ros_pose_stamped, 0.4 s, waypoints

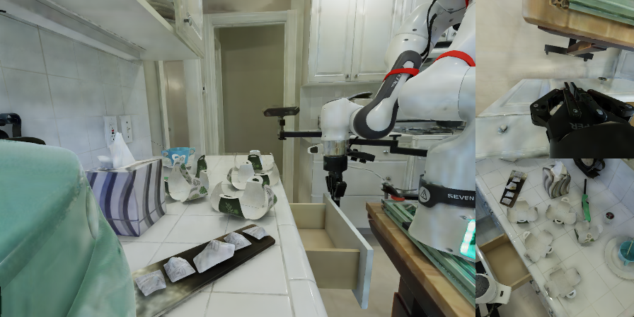R 182 -222 125, -4 10 -99, -4 99 10, 12. Camera 428 550 450, 11 -97 -21, -99 -11 -2
pose: {position: {x: 0.1822, y: -0.2216, z: 0.1247}, orientation: {x: 0.023, y: -0.998, z: -0.051, w: 0.019}}
gripper: {position: 0.0120}

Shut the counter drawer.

pose: {position: {x: 0.2485, y: -0.2118, z: 0.1121}, orientation: {x: 0.014, y: -0.987, z: -0.057, w: -0.148}}
gripper: {position: 0.0118}
